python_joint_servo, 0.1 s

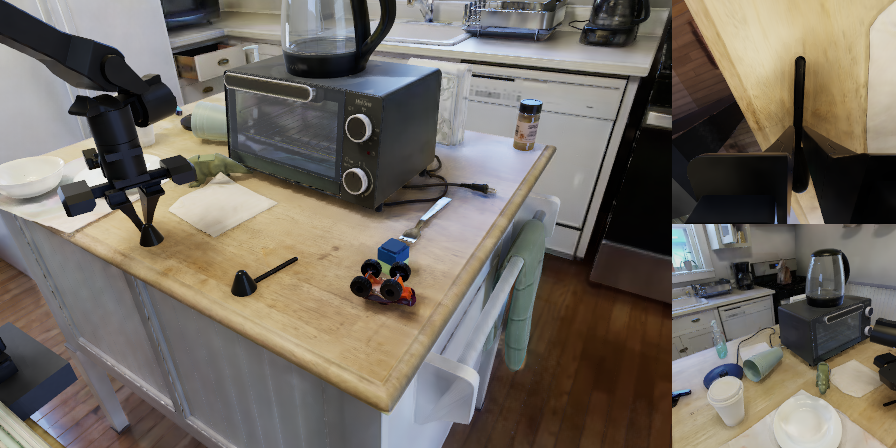R joints 8 96 60 -55 0 -60, 277 35 36, -1 0 -100, 92 -38 -1, 5. Camera -68 -550 405, 71 46 -53, 52 -85 -4
arm.servo_j([0.131, 1.684, 1.053, -0.952, 0.001, -1.048])
arm.gripper.move(0.005)

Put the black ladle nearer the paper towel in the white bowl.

arm.servo_j([0.131, 1.672, 1.079, -0.988, 0.001, -1.048])
arm.gripper.move(0.000)
